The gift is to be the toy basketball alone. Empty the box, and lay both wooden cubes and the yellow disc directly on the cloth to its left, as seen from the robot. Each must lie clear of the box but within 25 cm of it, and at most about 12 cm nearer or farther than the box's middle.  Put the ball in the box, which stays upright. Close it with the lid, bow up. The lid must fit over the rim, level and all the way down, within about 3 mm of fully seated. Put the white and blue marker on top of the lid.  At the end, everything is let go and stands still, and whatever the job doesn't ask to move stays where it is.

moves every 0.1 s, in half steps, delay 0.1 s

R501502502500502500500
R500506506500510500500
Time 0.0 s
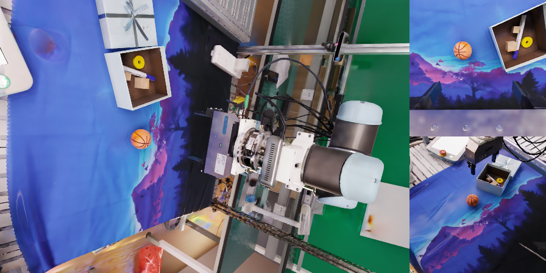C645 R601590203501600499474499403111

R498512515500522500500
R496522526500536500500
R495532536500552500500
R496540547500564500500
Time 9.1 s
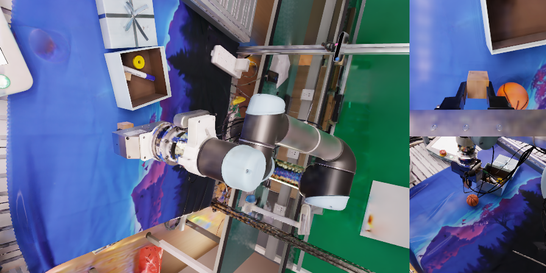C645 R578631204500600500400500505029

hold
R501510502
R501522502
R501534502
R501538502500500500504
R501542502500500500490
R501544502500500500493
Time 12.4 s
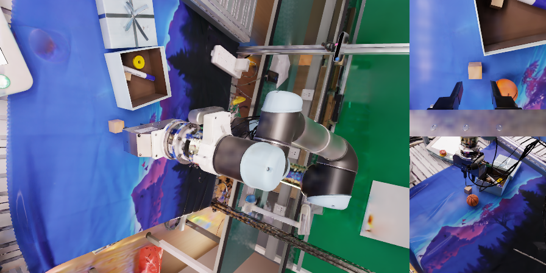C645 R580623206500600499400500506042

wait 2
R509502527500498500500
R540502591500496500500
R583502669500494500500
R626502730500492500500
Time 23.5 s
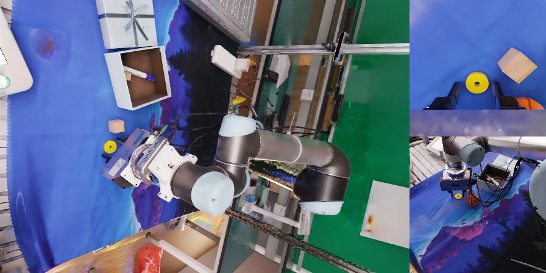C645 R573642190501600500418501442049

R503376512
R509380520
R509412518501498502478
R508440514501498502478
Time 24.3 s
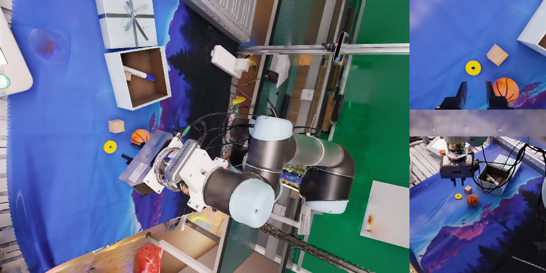C645 R574624192500600500419500442028

R500496500
hold
hold
hold
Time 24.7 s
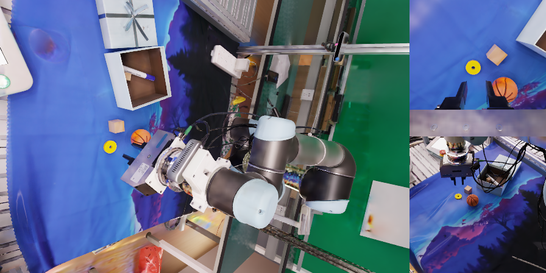C645 R574622193500600500419500441028

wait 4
R501502504
R505500519500494500500
R513500542500486500500
R522500571500476500500
R533498597500466500500
R545498618500458500500
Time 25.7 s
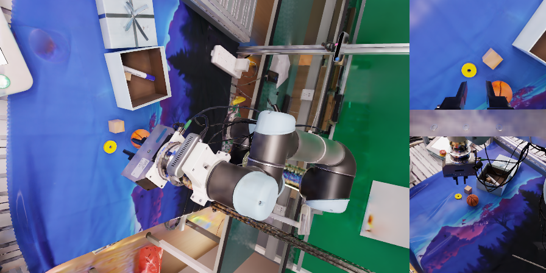C645 R576623198500600500423500436028

R556498636500450500500
R567498646500446500500
R574498650500444500500
R578498649500444500500
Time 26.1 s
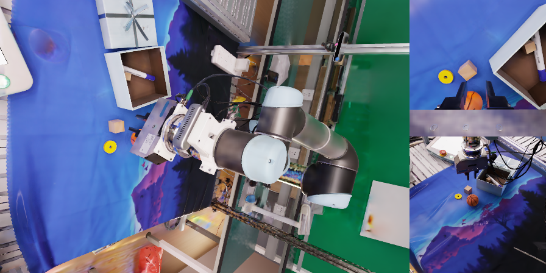C645 R582623212500600500435500424028

R581498644500444500500
R580498632500448500500
R573498615500454500500
R564496595500462500500
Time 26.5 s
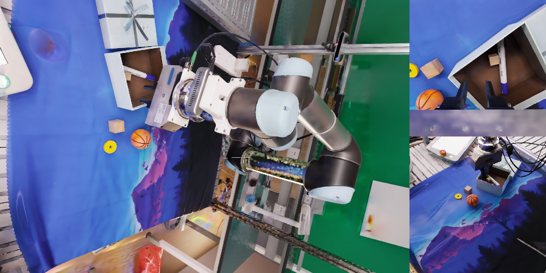C645 R591623229500600500454500411028

R549496568500472500500
R532496545500482500500
R519498526500488500500
R510498514500494500500
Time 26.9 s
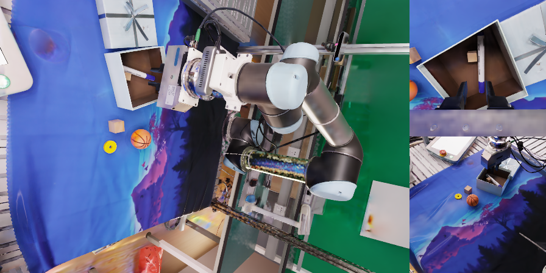C645 R598623239500600500467500406028

R504498507
R501498504
hold
hold
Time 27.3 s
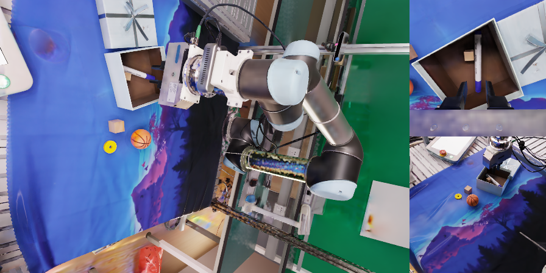C645 R598623240500600500468500405028

hold
R500510500
R500522500
R500534500
R501542498
R501548498
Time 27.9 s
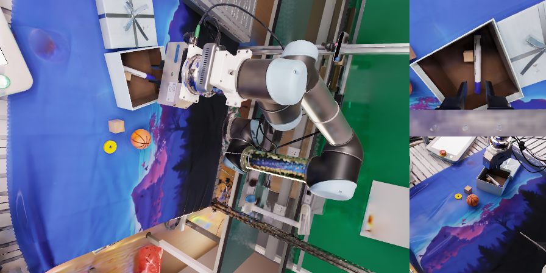C645 R598625240500600500468500405028

R501550498
R499552498
R500554500
R500556500
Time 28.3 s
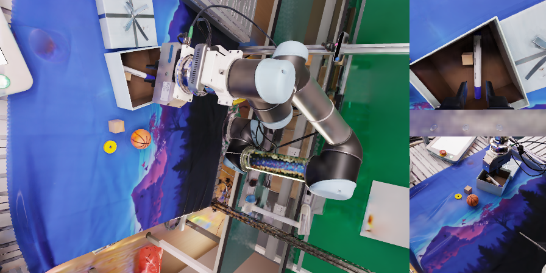C645 R598630240500600500468500405028

R501556498
R501544498
R501544498
R501544498
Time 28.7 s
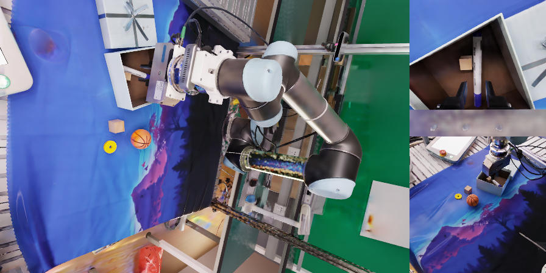C645 R598635240500600500468500405028

R501548498
R501548498
R501538498
R501526498
